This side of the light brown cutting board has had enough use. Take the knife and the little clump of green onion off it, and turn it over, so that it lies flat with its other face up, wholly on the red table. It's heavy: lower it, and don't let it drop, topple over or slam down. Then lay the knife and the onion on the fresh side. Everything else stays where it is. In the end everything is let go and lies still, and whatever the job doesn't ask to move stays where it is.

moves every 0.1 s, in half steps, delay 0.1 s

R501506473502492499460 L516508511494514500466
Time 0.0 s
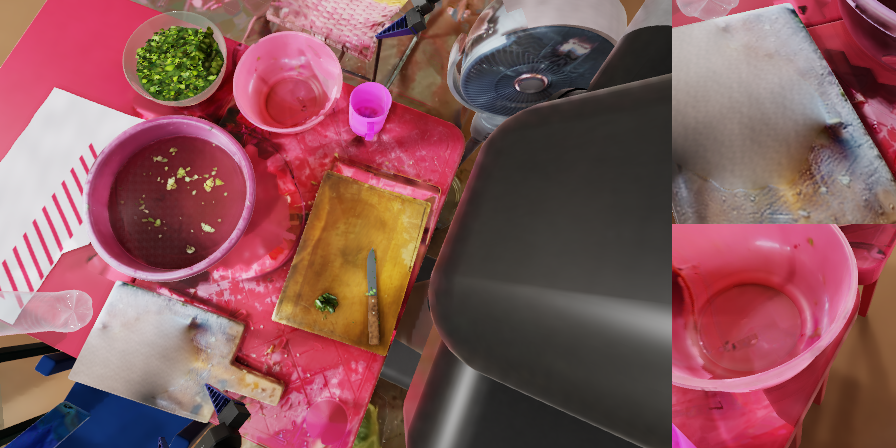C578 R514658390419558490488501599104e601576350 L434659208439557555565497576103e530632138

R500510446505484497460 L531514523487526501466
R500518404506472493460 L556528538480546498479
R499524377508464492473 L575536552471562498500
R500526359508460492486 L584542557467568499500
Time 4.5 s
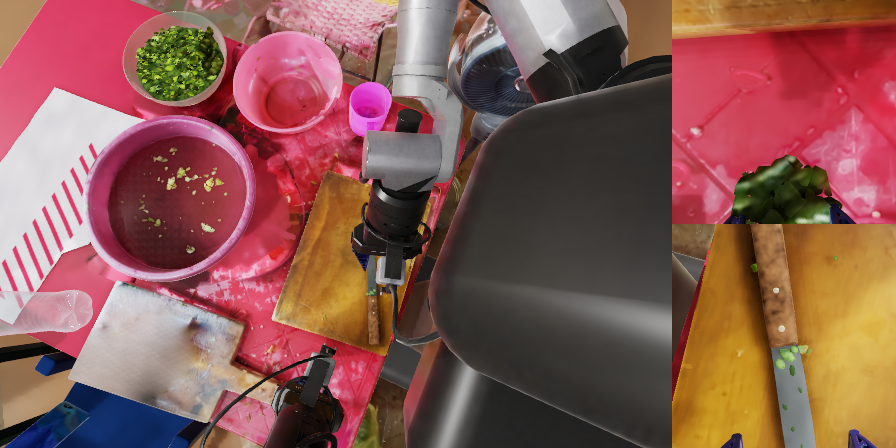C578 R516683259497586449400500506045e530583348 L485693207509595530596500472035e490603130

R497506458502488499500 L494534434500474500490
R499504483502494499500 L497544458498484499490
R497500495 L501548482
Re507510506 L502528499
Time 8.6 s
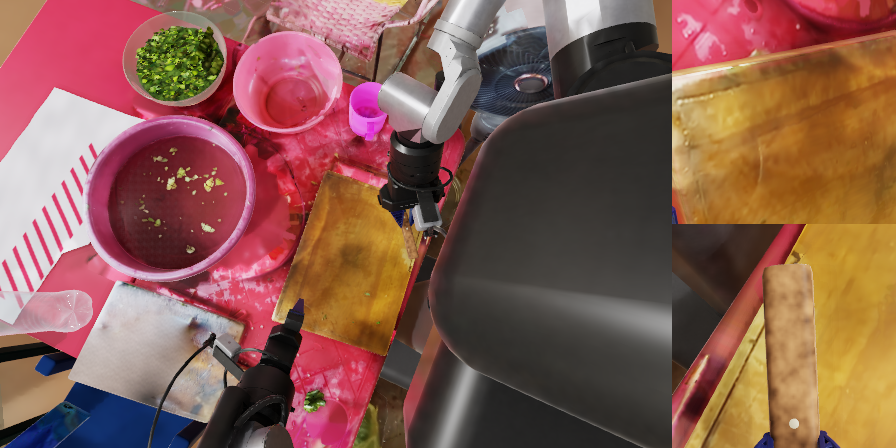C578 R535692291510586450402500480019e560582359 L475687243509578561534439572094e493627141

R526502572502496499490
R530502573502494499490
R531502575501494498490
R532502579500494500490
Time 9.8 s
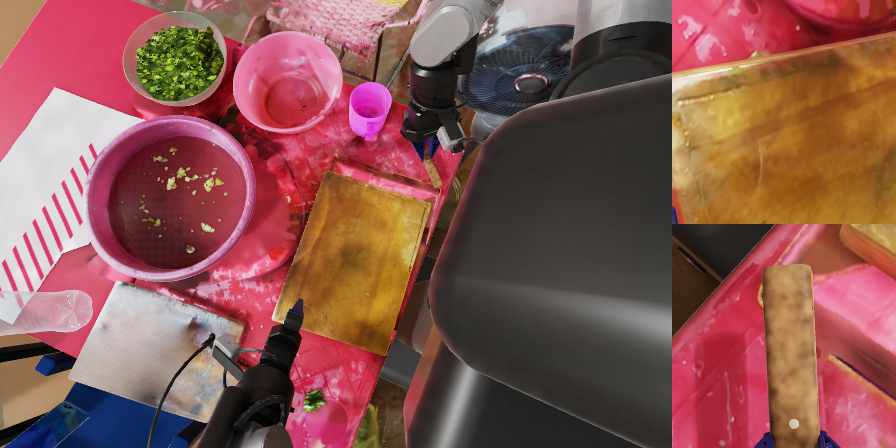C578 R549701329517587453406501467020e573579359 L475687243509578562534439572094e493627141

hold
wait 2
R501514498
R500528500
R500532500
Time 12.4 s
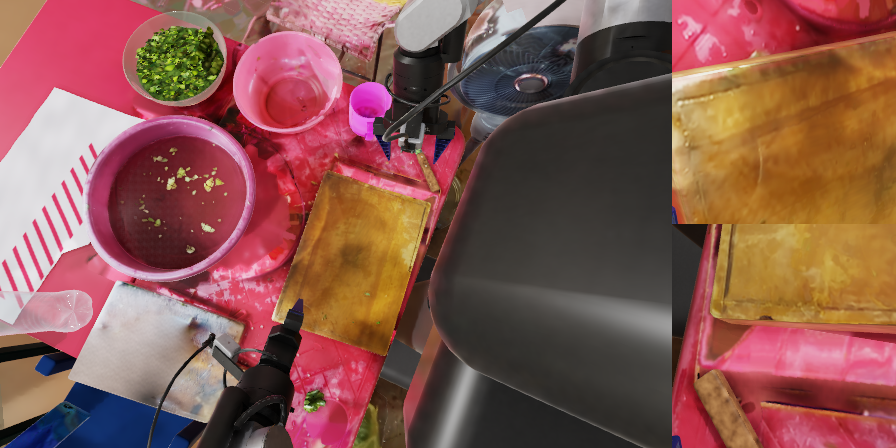C578 R535686322507584445407525526095e572574358 L475687243509578562534439572094e493627141

R451478476500550479500e475488499
R450482480502550480500
R449488482500552479500
R447492483500552479500
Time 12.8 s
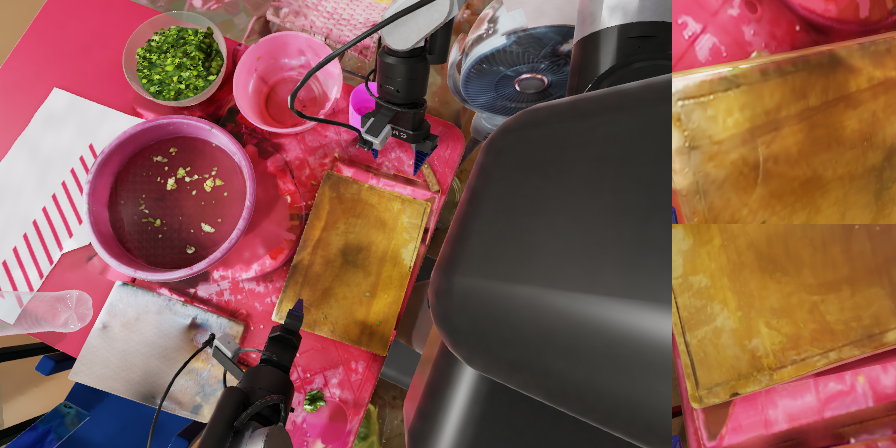C578 R525682317499583444429539559095e568573358 L475687243509578562534439572094e493627141

R449498490500552479500
R449502490500552479500
R450508492502554478500
R448510494502554478500
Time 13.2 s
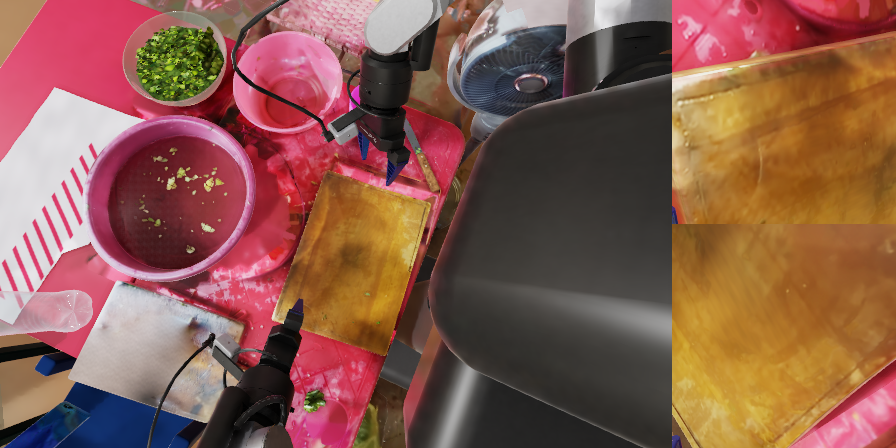C578 R514682314491584446465548581095e562574358 L475687243509578562534439572094e493627141

R447514496500554479500
R445518497500554479500
R448520500502550480500
R450520501502548480500
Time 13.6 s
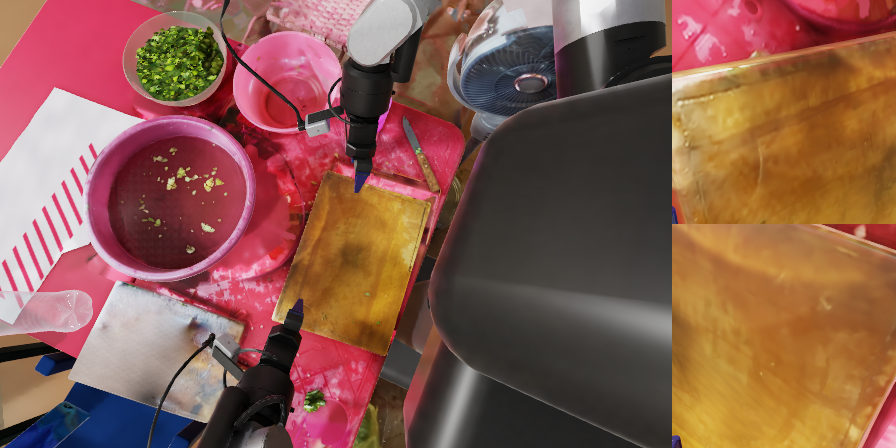C578 R503686313484586451507550586095e554574357 L475687243509578562534439572094e493627141

R464516502500534485500
R477510502500522492500
R489506503501512496500e483494493
Re489494495
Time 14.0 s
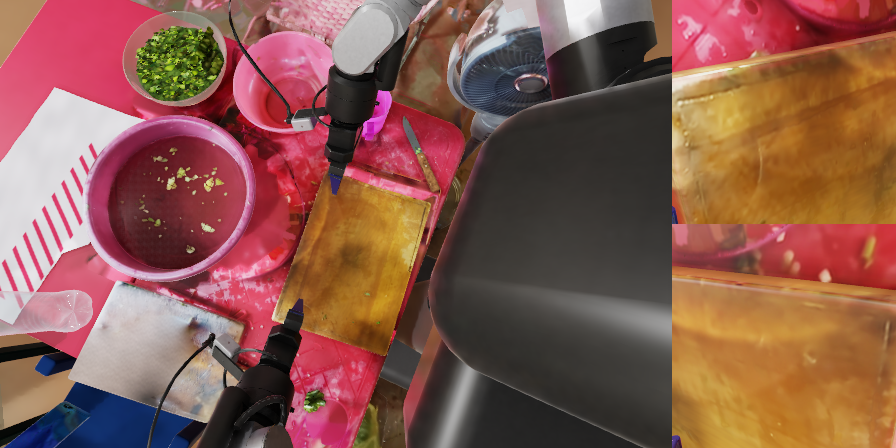C578 R498688313482587454527549583095e548575356 L475687243509578562534439572094e493627141

hold
hold
hold
R499512502 L500512500
R502524501 L498524499
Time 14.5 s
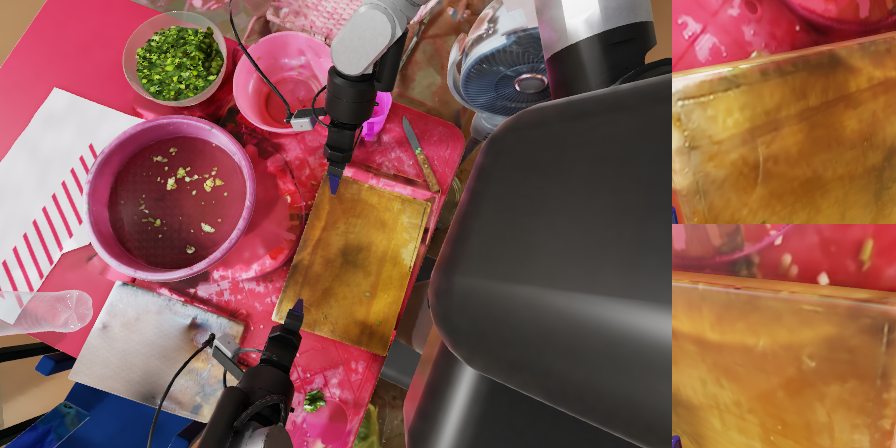C578 R497689314482587455527549583095e547575356 L474687243509578562534439572094e493628141

R504540501 L500542500
R500550500 L502552501
R501546498 L505548504
R499536496 L507540506
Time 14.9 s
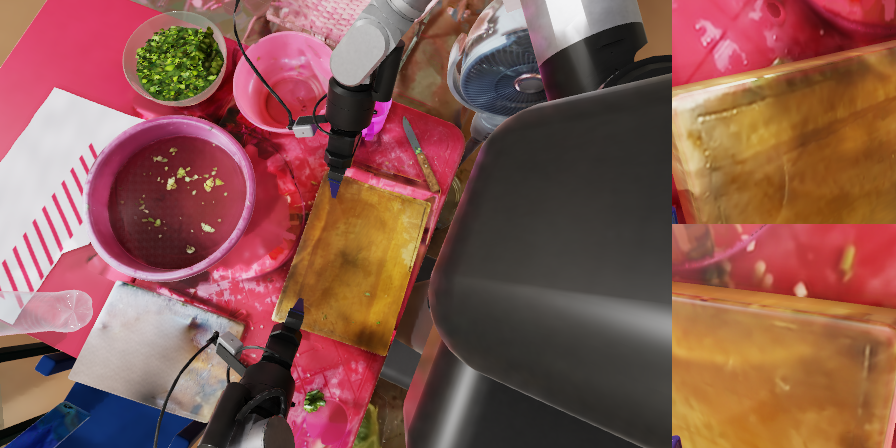C578 R498697314482587455527549583095e544580356 L474695243509578562534439572094e495630143

R498522493 L507526510
R496512491 L507514512
R495502488 L506504514502502499500
R496498484 L508500515
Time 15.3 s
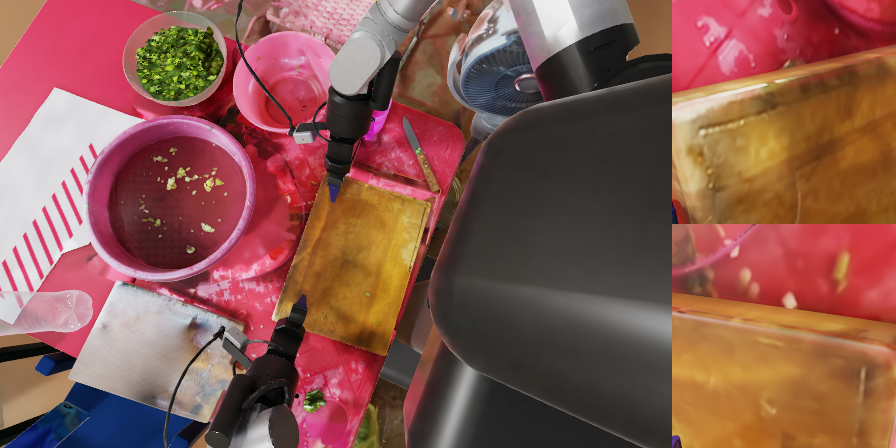C578 R497700313482588455528548583095e542583355 L475699245510578562534439572094e495633145

R497496481496498501500 L509498513
R496494476 L512494516505502497500
R496494478 L511494513
R496494478 L511494513
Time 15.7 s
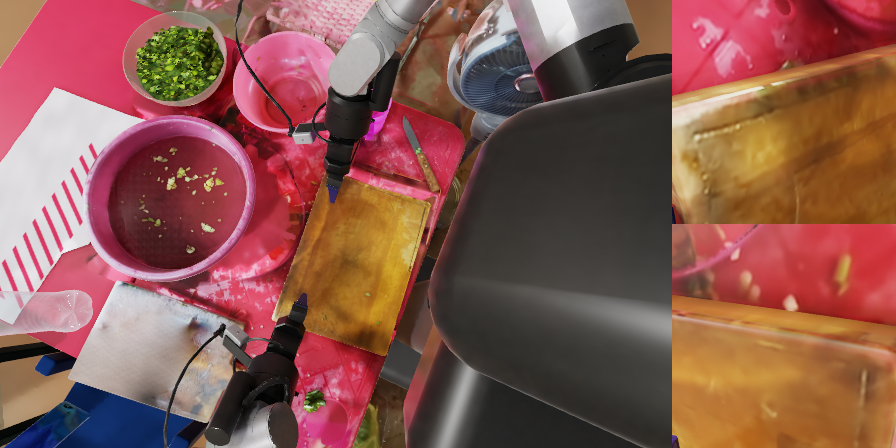C578 R497700313482588455527548583097e542583355 L475699246510578561534439572096e495633146

R496494478 L511494513
R498494479 L511494513
R498494479 L511494513
R496494478 L511494513
R496494478 L511494513
R498494479 L511494513
R498494479 L511494513
R498494479 L511494513
R496494478 L511494513
R496494478 L511494513
R498494479 L511494513
R496486476497498503500 L512486516506500500500
R495480474496498505500 L514478518508500502500
R496468476497498510500 L514466518509500507500
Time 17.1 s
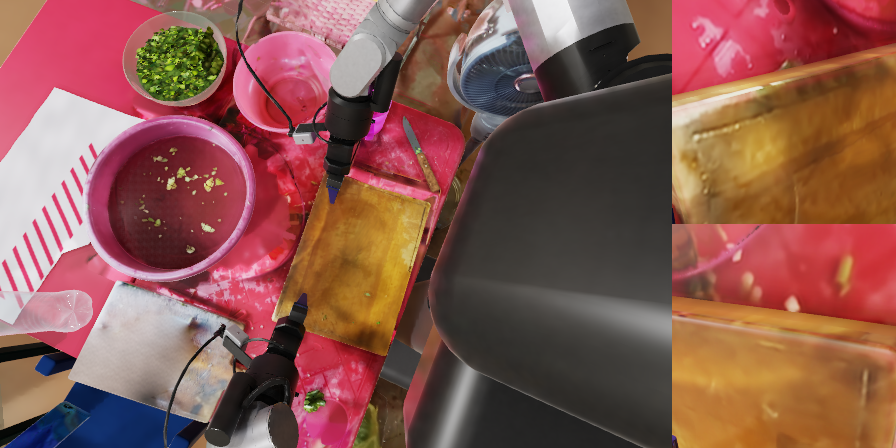C578 R497700312480588456527548583098e543581355 L475698245509578561535440572096e495633145

R496460478499498512500 L511458520510502509500
R493452481500498515500 L507448521512502510500
R488448482501498517500 L500444523513502512500
R486446484503498519500 L495440526512502516500
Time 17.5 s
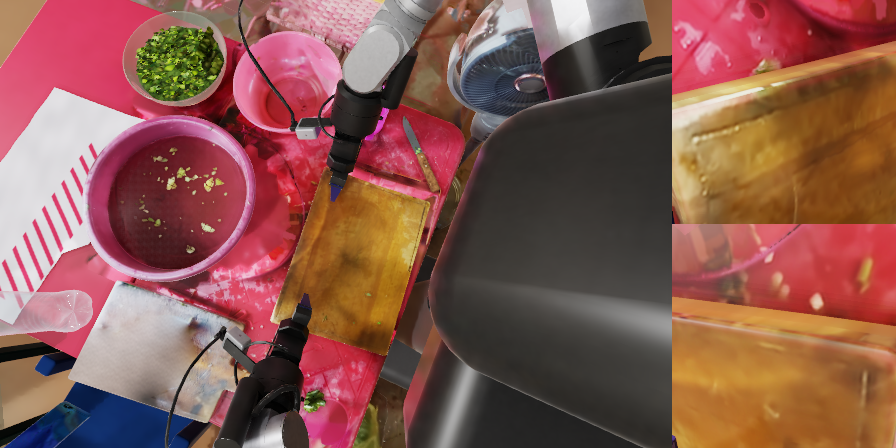C578 R496692313472587458522548585098e548576356 L475692246503577563540441570097e497631142

R486446484501498519500 L493440525512502516500
R485444486498498520500 L491440526514504516500
R482444489496496522500 L489442526515504514500
R478444490493496517500 L482442528511502511500
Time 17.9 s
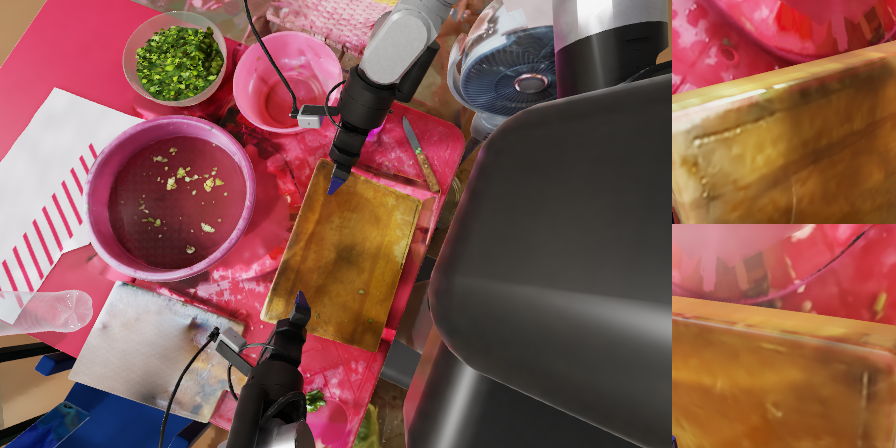C578 R494683314460583460515549586098e556571357 L472683247496575566547443567097e496629141

R474444491492496512500 L478442527510504509500
R471446492491496510500 L475440530509504505500
R469446493491498510500 L474442532508504502500
R468448495492498508500 L472442534508504502500
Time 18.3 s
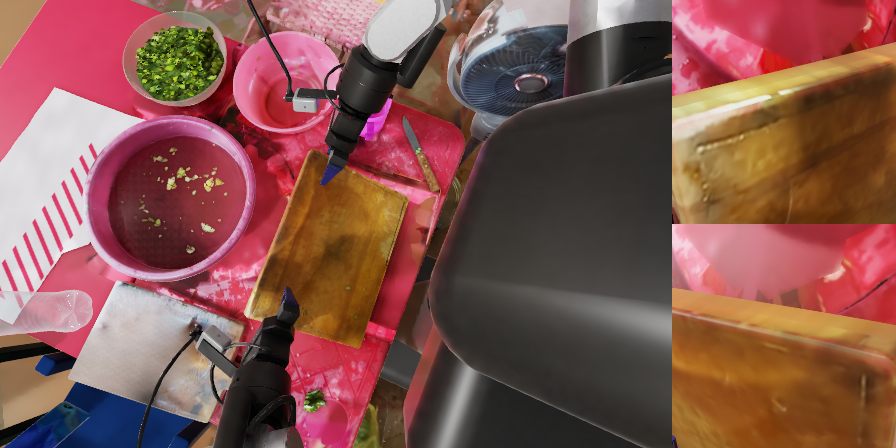C578 R489674316455578457512553584098e563570358 L466675249494574567550444566097e491626142

R468448495492496508500 L471444531508504502500
R466448495492496508500 L471446531508504500500
R466448495492496508500 L470446533508504500500
R466450495494498507500 L468446533508506502500e468498526
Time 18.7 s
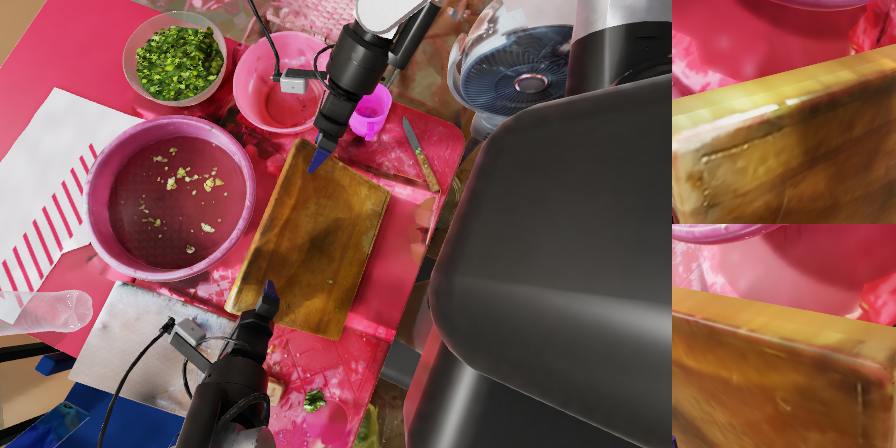C578 R483666319452574453509557582098e565569358 L458667252494574567551444566097e483624146

R467452493496500505500 L468446533508506502500e469498529
R464452494498500506500 L470448533508504500500
R464452494498498506500 L472448532508504500500
R467454493 L475450530508504500500
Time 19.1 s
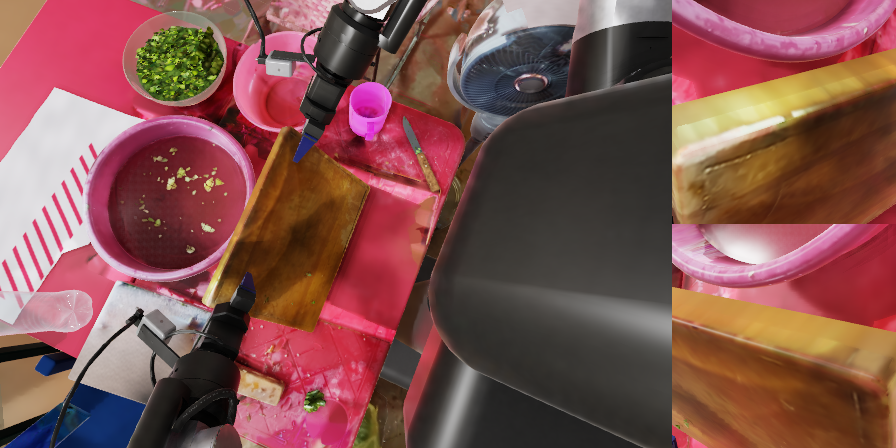C578 R477658321449573454509557582098e565568357 L451659255495574568552444564097e477622150

R467454491 L475452528508504502500
R472458488498498501500 L482456526508504502500
R476462489 L489458526506504500500
R483468485 L496464522506504500500
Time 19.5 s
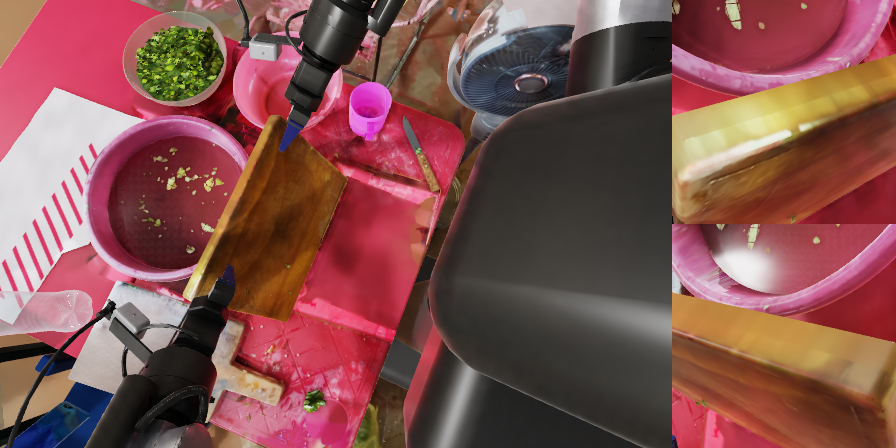C578 R473652323449573455509557582098e563566357 L446653257496573568553444564097e473620153

R486470484 L498468520506502500500
R490476483 L503474518506502500500
R493480481 L505476518508504500500
R495484482 L508480517508504500500
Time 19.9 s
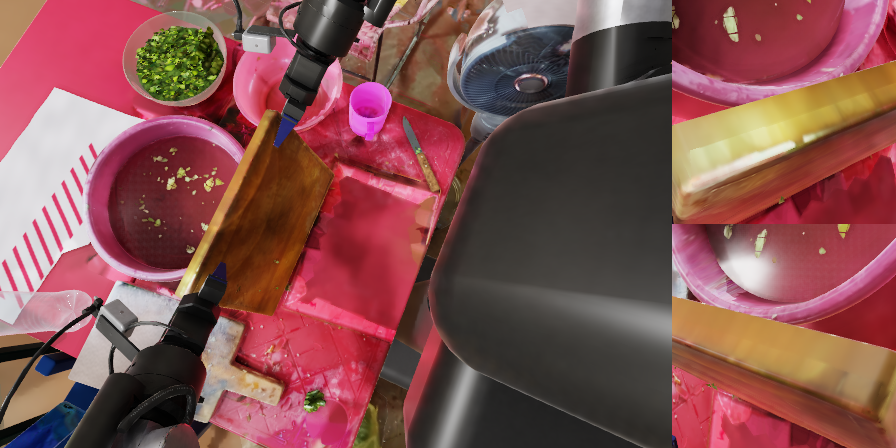C578 R472650323449573455509557582098e563566356 L444651257495573568553444564097e471618155

R495486482 L508482517506502500500
R495486482 L510484517506502500500
R495486482 L510484517506504500500
R495488482 L510486517506504500500
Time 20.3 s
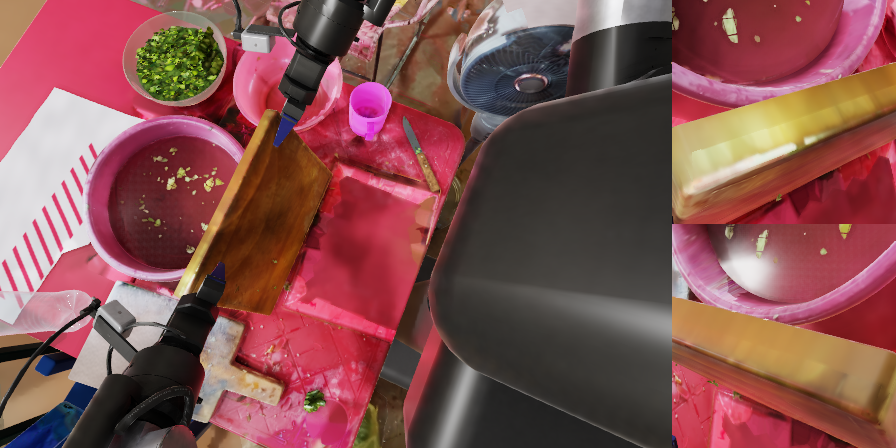C578 R472649323449573455509557582098e563565356 L444651257495573568553444564097e471618155

R495488482 L510486517506504500500
R497488482 L510486517506504500500
R497488482 L512486518506504500500
R495488482 L512486518506502500500
R495488482 L510486515506502500500
R495488482 L512486516508504500500
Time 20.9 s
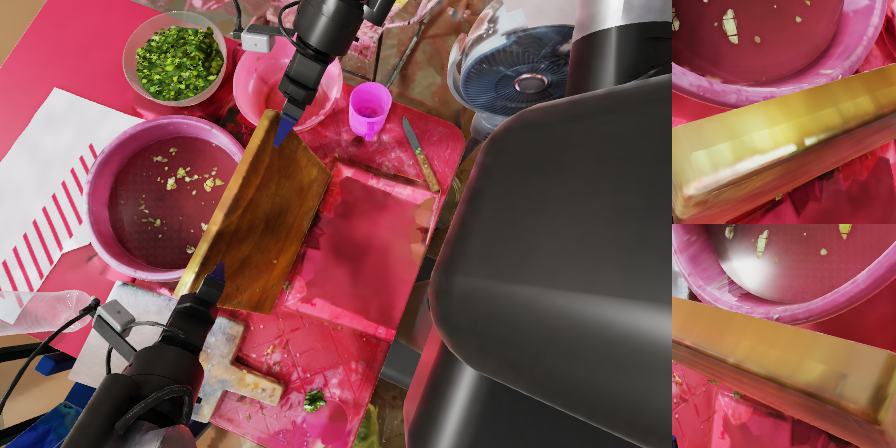C578 R472649323449573455509557582098e563565356 L444650257495573568553444564097e471618155

R495488482 L512486516508504500500
R497488482 L510486517506504500500
R497488482 L510486517506504500500
R495488482 L510486517506504500500
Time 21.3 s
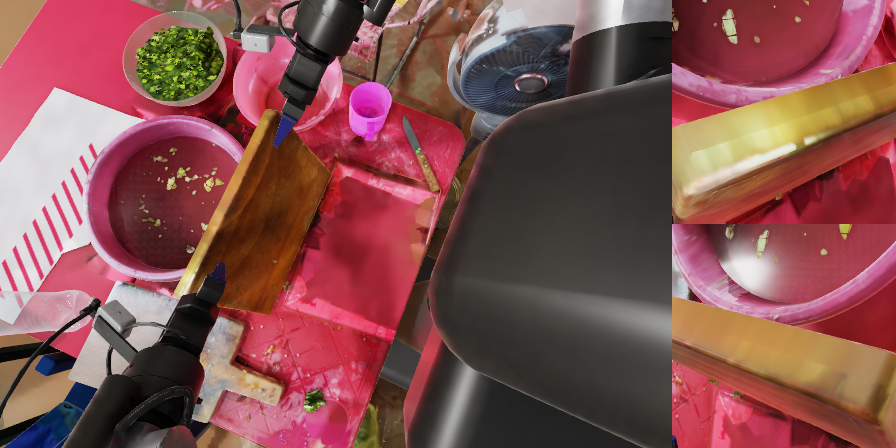C578 R472649323449573455509557582098e563565356 L444650257495573568554444564097e471618155

R495488482 L510486517506502500500
R495488482 L510486517506502500500
R504488478496498499500 L518486509504504495500
R513486477495500495500 L524484503503504490500
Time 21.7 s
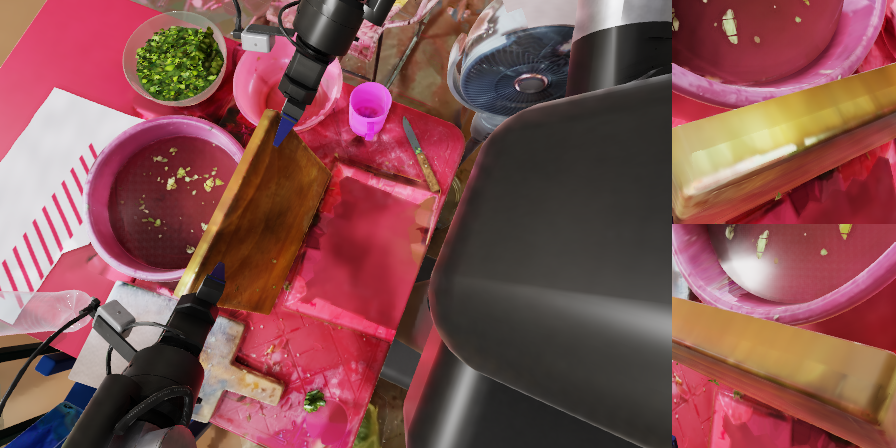C578 R472649323449573455510557581098e563565356 L445650257496574568553444564097e470618155

R529482471493498488500 L536480498499502483500
R538478469490496483500 L543476495496500478500
R546478467489496480500 L550476491492502475500
R551480466487498478500 L555478488491502473500
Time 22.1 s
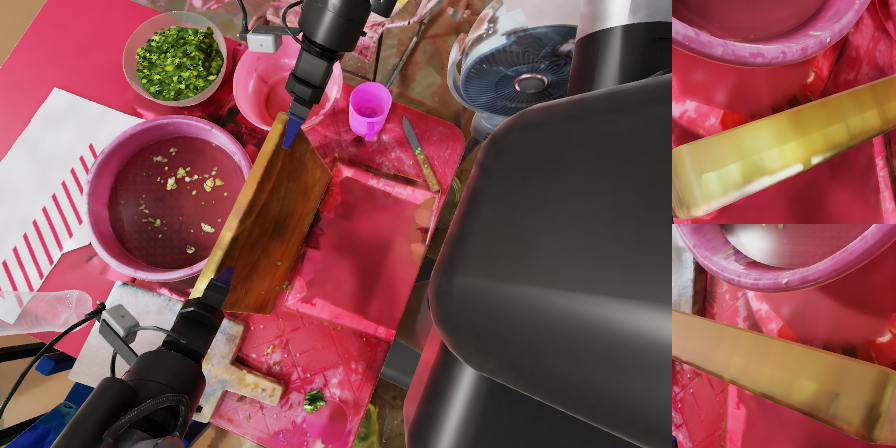C578 R479646320458576451517560579098e565564356 L452647254507577563544441567097e469615155

R553484465487500478500 L556482486493502473500
R555488466489500478500 L556486486495502474500
R557490466489498480500 L558488487494500476500
R555492466488498482500 L558490487494500478500
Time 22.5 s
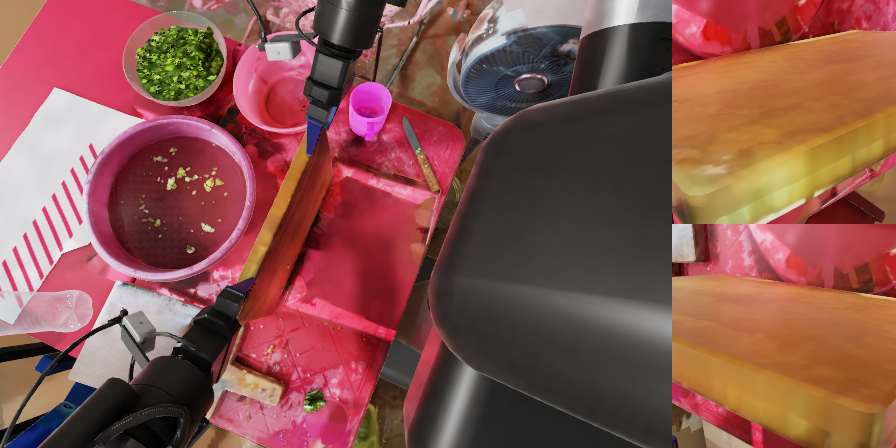C578 R491645315471579446527561574097e568563356 L463646249522579557532439572097e468613154

R555496466490500483500 L561494484495502480500
R558498464490498483500 L559498483497500481500
R560504465492498485500 L561506484497500482500
R558510464491500487500 L561510484497500482500
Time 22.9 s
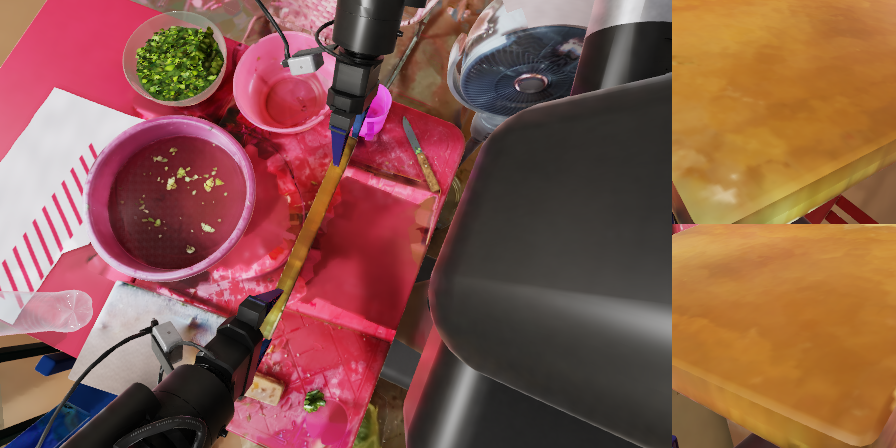C578 R503646310480579442534561571097e572563356 L475647244532579552524439576097e471613151

R560516465491500487500 L563514484498502485500
R558518464493500488500 L563518484499500487500
R557522466494500492500 L560522486501500490500
R555526466493500494500 L558524487501500490500
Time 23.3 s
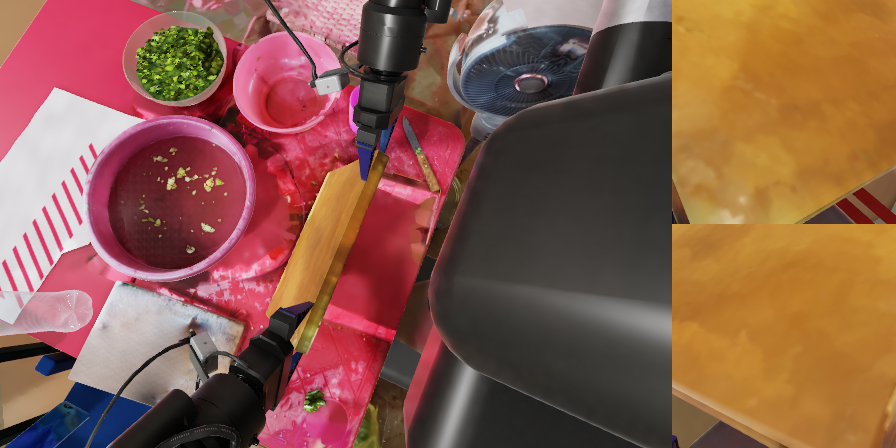C578 R515651304486578439539561569097e577564355 L487652239540577549519440578097e476615146

R553530467495500495500 L558528487502500492500
R553534467 L558530487
R551538466 L555534488e549524474
R548540468 L555536490e552524477
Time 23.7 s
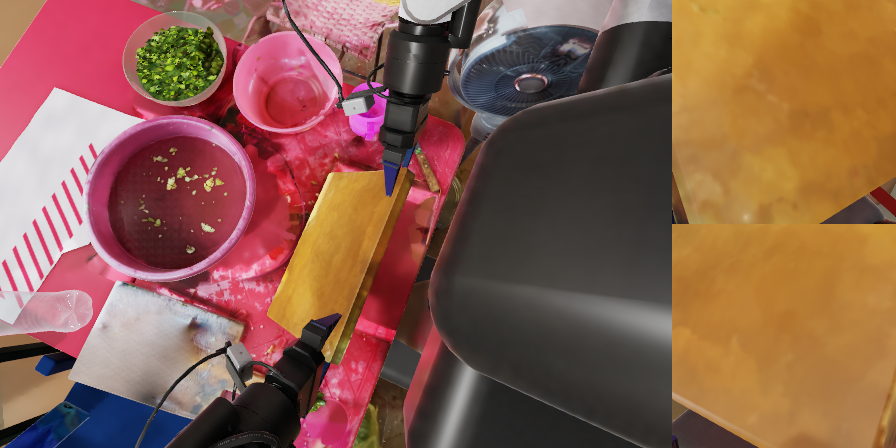C578 R526658300489578438541560569097e582566355 L497659234541577548518441579097e484618141

R546542469 L552540492
R543544471 L552542494
R534548474 L544544498506498500500
R525550478496498501500 L535546501506500500500
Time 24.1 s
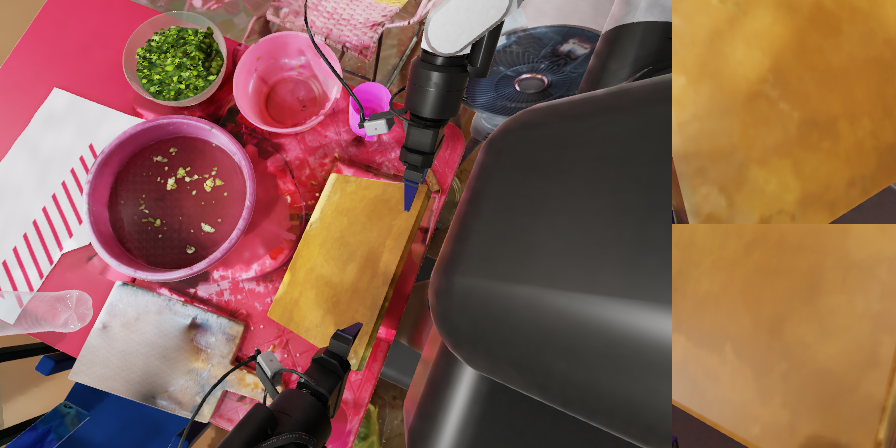C578 R534669296488578438541560569097e582568355 L505670230540578549519441579097e493621137

R513554483497500503500 L523548508508500500500
R503556488 L515548513508498502500
R499552489499500502500 L512546516510498503500
R496550491499500504500 L512542518510498503500
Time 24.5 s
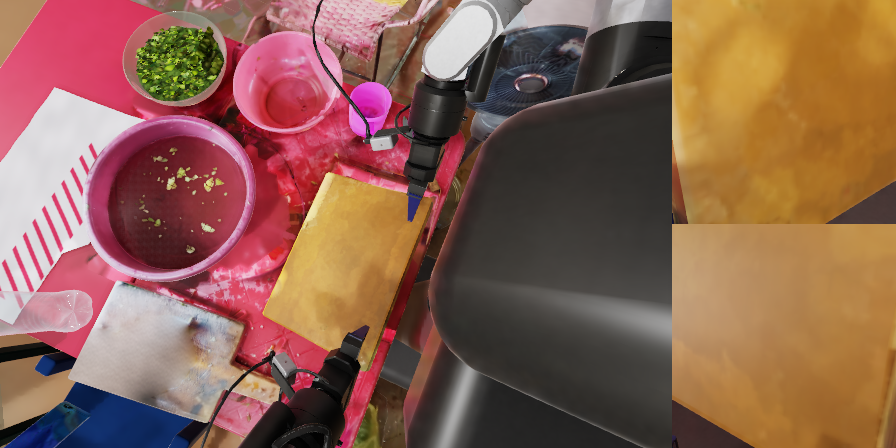C578 R536681295487578438539561569097e575571358 L507682229538578549522441577097e501624135

R496544491499500504500 L509538519510498503500
R499540489499500504500 L509534519510498503500
R497534489500500506500 L512528518510498503500
R499528487 L514524516509498505500
